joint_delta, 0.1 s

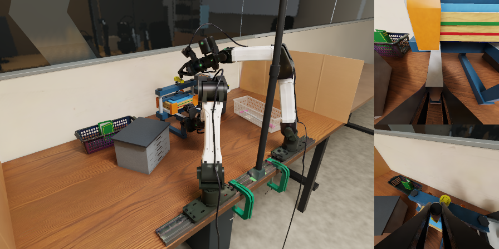R joints 26 103 97 -17 0 -1, 503 -12 330, 82 40 -41, 44 -90 1, 18. L joints -42 113 51 36 -42 -19, 430 35 89, 93 9 -35, 9 -100 0, 18. Camera -414 679 646, 69 -55 -47, -62 -78 -1

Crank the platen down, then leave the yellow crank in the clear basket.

R505505520507498506482 L500500500500500500482
